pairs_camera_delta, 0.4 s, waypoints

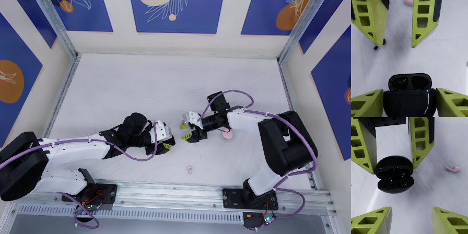R 31 65 832, -87 34 36, -14 -86 48, 41. L -33 93 817, 77 9 63, 25 87 -43, 50. Camera 836, -1 -50 -86

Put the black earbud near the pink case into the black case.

R: position x=+55 y=-47 z=+55 rotation rx=-2.0 ry=+17.7 rz=+18.1 grip=+1 | L: position x=+0 y=+0 z=+0 rotation rx=+0.0 ry=+0.0 rz=-0.1 grip=-43
